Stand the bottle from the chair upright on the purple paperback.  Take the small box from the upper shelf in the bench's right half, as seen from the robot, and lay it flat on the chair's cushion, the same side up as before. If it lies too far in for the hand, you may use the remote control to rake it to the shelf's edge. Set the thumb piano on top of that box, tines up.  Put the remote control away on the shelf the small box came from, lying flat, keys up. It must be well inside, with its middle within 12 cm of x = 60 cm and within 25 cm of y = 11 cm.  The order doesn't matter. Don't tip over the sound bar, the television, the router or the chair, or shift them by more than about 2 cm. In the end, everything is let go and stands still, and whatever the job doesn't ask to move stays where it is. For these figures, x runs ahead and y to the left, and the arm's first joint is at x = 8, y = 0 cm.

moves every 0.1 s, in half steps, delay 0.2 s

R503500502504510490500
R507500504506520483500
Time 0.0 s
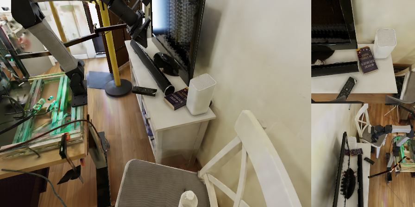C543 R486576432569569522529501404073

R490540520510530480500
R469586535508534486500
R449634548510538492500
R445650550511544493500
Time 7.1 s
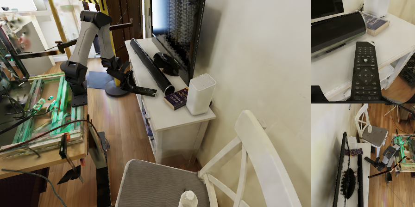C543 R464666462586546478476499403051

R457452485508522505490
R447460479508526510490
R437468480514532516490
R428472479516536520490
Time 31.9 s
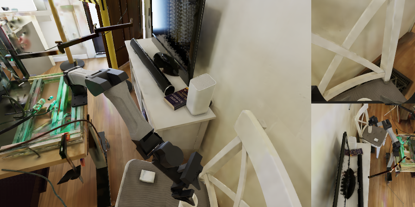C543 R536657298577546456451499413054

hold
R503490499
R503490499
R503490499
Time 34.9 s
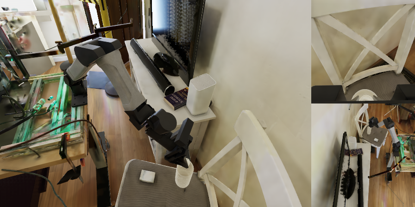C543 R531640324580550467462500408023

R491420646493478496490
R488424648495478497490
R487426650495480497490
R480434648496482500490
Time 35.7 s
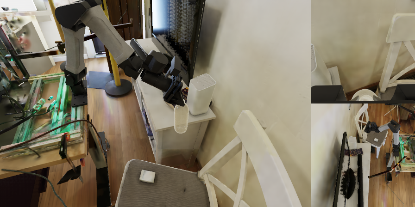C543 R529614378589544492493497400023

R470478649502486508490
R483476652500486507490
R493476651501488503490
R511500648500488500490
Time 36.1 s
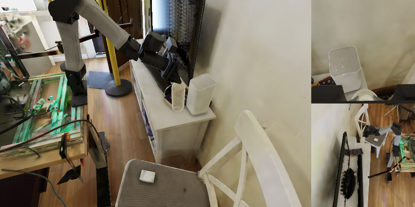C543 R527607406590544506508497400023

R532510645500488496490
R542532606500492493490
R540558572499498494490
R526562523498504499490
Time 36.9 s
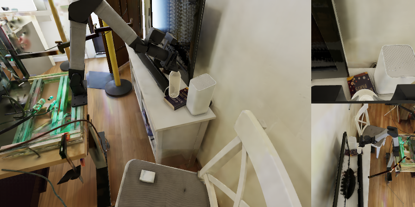C543 R528616442586547521526496404023

R507522488499508502490
R507524485499508502490
R507524485499508502490
R506524487499508502490
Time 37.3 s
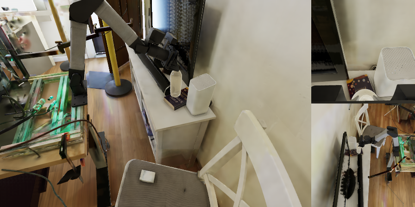C543 R528615442587545521526496403023

R507524488499508502490
R507524488499508502490
R506520490
R506508494
R505496496
R504498498
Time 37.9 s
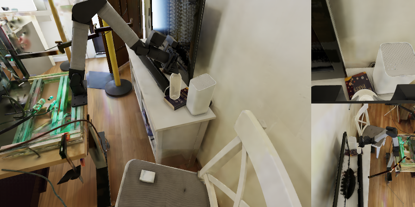C543 R529618441586547519523496403023

hold
hold
hold
hold
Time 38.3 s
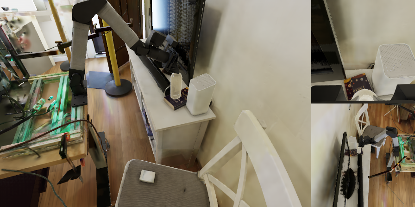C543 R529618440587546518522496403023

hold
R501502498498498499490
R502504497497498498490
R502506497
R499508497
R498508496
R496508495
R496508495496498502538
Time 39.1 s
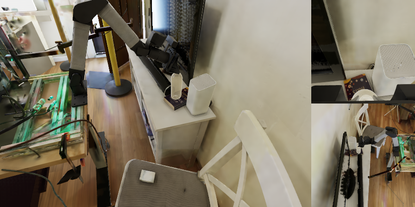C543 R530618441587545518522496403023

R493508496496498502538
R493508496496498502536
R493508496496498502515
R493510496496498502500
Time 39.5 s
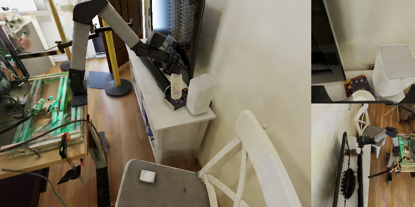C543 R530618441588545518522496403054

R493508496
R495506497
hold
hold
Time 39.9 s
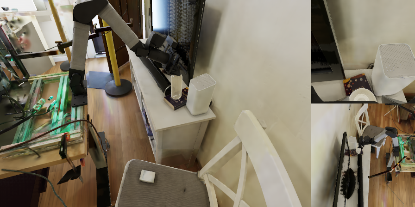C543 R529619440587545518523495403060

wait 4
R493482503
R488464504502500497500
R475454498
R465446492
R455438493503502499500
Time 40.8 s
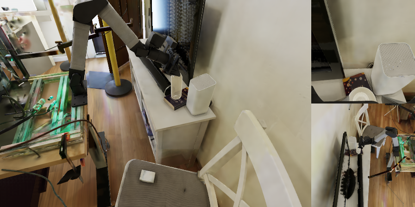C543 R529619440587546518523494403060

R448440496503504502500
R436458531505502508500
R426476562507500516500
R428514604506496525500
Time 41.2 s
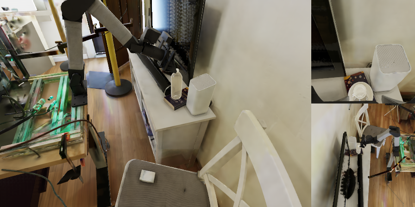C543 R523612438588545518522494403060

R434544624506492532500
R448558635504492535500
R466562644504494535500
R472564650503494537507
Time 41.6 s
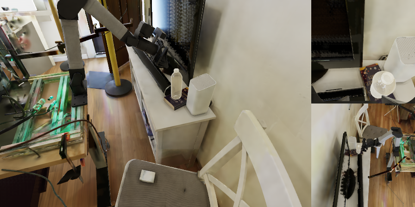C543 R512615454581553524530498405060

R468562652501492536507
R468562652500492538508
R466564649497492538500
R467564647496492537506
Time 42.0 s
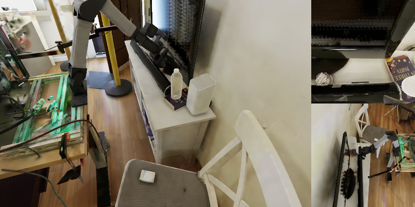C543 R509626478569566531538504407067

R464564645496490537500
R466556630496492533505
R466548615496492528500
R467536586495496523500
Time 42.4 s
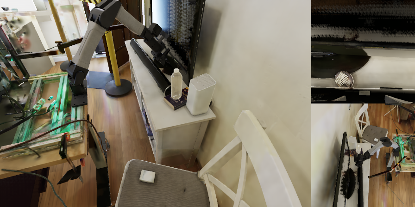C543 R508637502557575533542508410072

R470526566496496518500
R475516543498498515500
R480512532499500513500
R479510518498500511500
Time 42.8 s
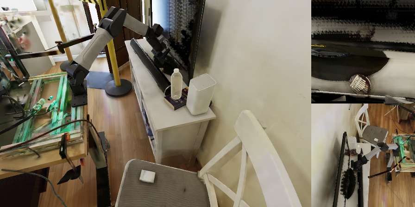C543 R507643516551579534545509411073

R475510513498500511500
R475508510499500509500
R477506514500500507500
R479504515501500506500
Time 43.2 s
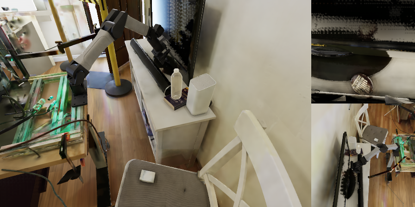C543 R507644517549581532545509411073

R479504515501500506500
R479504515501500506500
R479504515500498507500
R482504514501498506500
R486502510
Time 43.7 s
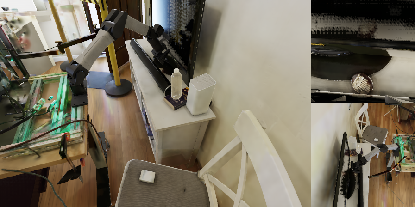C543 R506644517548581532544509411073

R494498506
R503496502
R504496500
R504496500
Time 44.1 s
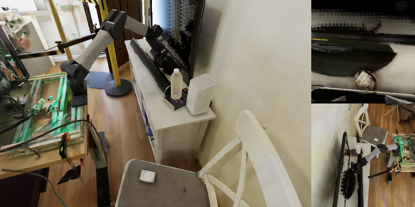C543 R503645519546583533545510411073

R506496499
R506496499
R506496499
R504498500
R503496502
R503496502
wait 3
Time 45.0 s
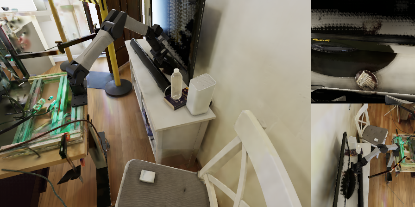C543 R503645519546582533545511411073

hold
R516508512504498498500
R530516524507498493500
R540542527506498494500
R543566522505498496500
R534582514500498500500
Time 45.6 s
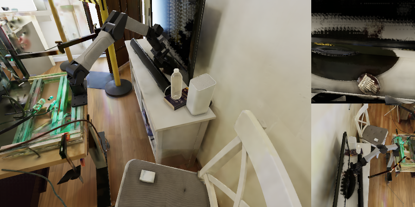C543 R506645522547581535545512412073

R522586502497498505500
R512572496495498504500
R504558490494498506500
R500542488494498506500
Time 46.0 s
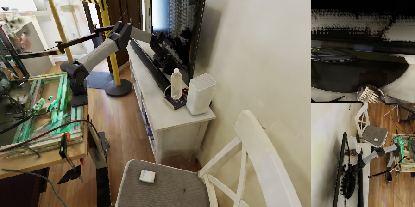C543 R510658526547581536545513412073

R501532491494498506500
R502522489495500504500
R500520486495500504500
R496522481492500505500
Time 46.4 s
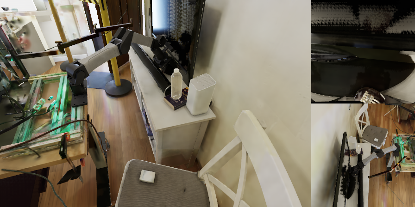C543 R510663526545582536545514412073

R496524481492500505500
R496524481492500505500
R496520481493500503500
R496516483495500504500
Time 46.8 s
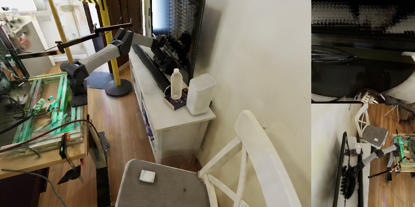C543 R510664526545582536545513412073

R498514485
R498514485
R498514485
R498514485
R498514485
R499512487
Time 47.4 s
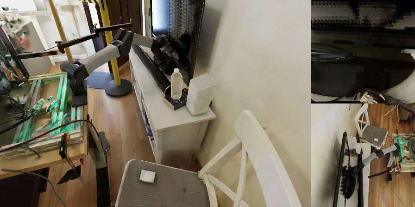C543 R510665526544582535545513412073

R497506493
R497504498
R496502500
R496502500
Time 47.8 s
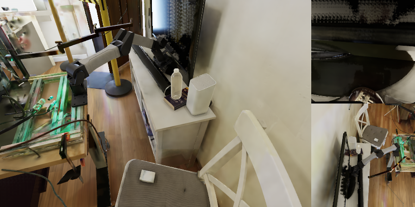C543 R510666524544583534545513412073

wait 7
R497504501
R500504500
R502504501
R503504502
R501506503
R499506502
R501506503
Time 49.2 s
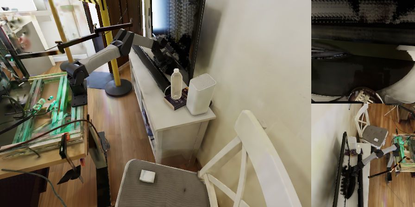C543 R510666524543584534545512412073

R502506501
R502506501
R501506503
R499506502
R502506501
R502506501
R502506501
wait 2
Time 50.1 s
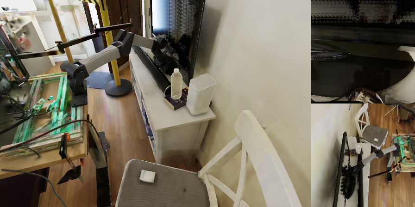C543 R510667524544583534545512412073

hold
R498500499498500499460
R498500499498500499460
R498500499500500500460
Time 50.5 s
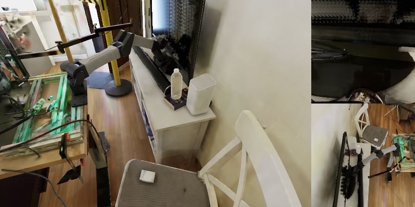C543 R510667524544583534545512412067

R499500497500500500460
R499500497500500500460
R499502497498500499460
R514468511505500492490
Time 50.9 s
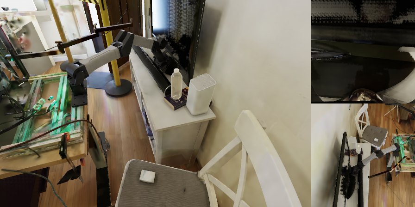C543 R510667524543583534546513412060

R528436522513500482490
R533426523517500480490
R536418522518500478490
R531416522516500482490
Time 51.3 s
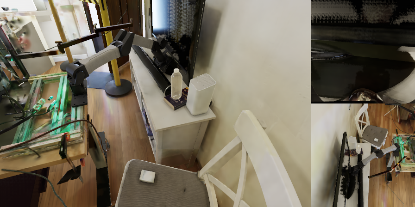C543 R510667525544582535546513412060

R528416520513500482490
R520436513507500488490
R513454506503500492490
R513456506501502494490
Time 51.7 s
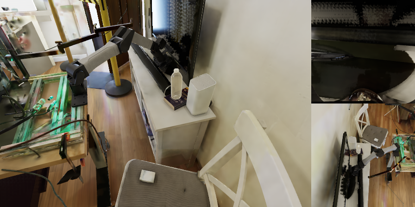C543 R511666525547580538546514413060

R515454507504502493490
R515454507504502493490
R515454507503502492490
R513454506503500492490
R515454507503500492490
R516456505501502494490
R515458507503502495490
R514458508504502493490
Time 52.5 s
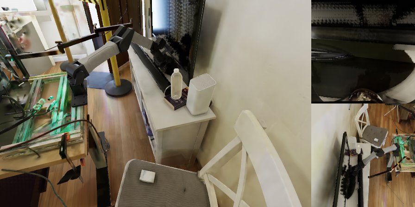C543 R511666525547580538547514413060

R515460510504502493490
R514466511506500494490
R510476511505500496490
R508488510
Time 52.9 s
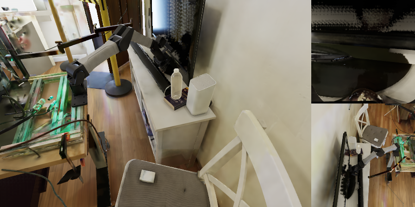C543 R511662524548579537546513412060

R505496508
R505498508
R505498508
R505498508
R505500508
R502504504
